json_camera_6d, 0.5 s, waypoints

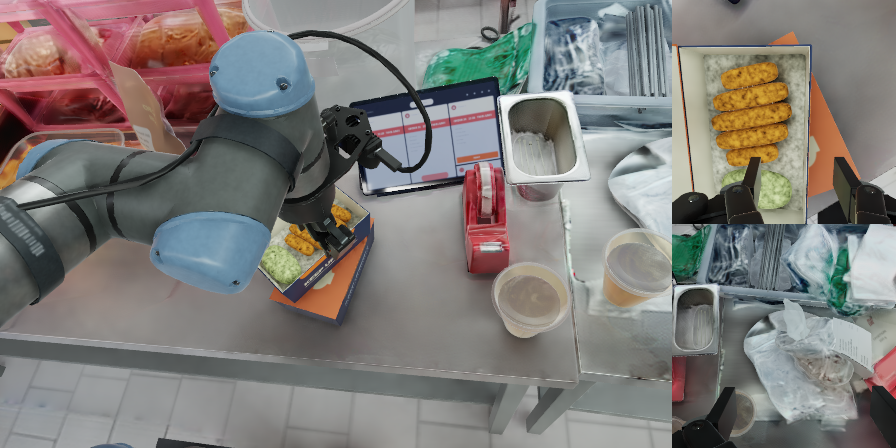R 423 -142 298, 27 2 96, 96 0 -27, 87. L -24 16 635, 11 42 90, 68 63 -38, 50. Camera 689, -21 -51 -84
{"right": {"position": [0.423, -0.142, 0.298], "rotation": [0.006, -1.000, 0.021, 0.962, 0.000, -0.272], "gripper": 0.087}, "left": {"position": [-0.024, 0.016, 0.635], "rotation": [0.728, -0.651, 0.214, 0.676, 0.631, -0.380], "gripper": 0.050}}

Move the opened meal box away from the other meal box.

{"right": {"position": [0.423, -0.142, 0.298], "rotation": [0.006, -1.000, 0.021, 0.962, 0.000, -0.272], "gripper": 0.087}, "left": {"position": [-0.015, 0.038, 0.671], "rotation": [0.728, -0.651, 0.215, 0.676, 0.630, -0.381], "gripper": 0.032}}
